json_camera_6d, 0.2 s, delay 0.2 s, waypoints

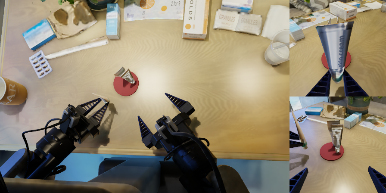R 26 31 748, -54 -66 52, 76 -64 -2, 102. L -128 16 807, 66 -67 34, 75 64 -19, 23. Camera 846, -13 -13 -98
{"right": {"position": [0.026, 0.031, 0.748], "rotation": [-0.347, -0.382, -0.857, 0.765, -0.644, -0.023], "gripper": 0.102}, "left": {"position": [-0.128, 0.016, 0.807], "rotation": [0.091, -0.382, -0.920, 0.749, 0.635, -0.190], "gripper": 0.023}}

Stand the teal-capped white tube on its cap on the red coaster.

{"right": {"position": [0.026, 0.031, 0.748], "rotation": [-0.347, -0.383, -0.856, 0.763, -0.646, -0.020], "gripper": 0.103}, "left": {"position": [-0.119, 0.008, 0.809], "rotation": [0.089, -0.383, -0.920, 0.750, 0.633, -0.191], "gripper": 0.019}}
